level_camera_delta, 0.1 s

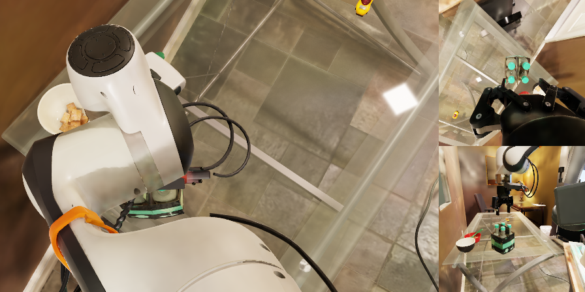R -127 833 288, -1 100 0, -100 -1 -6, 87. Camera 1072, 0 94 35, 100 0 0

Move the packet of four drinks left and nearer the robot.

R500498502500501499499
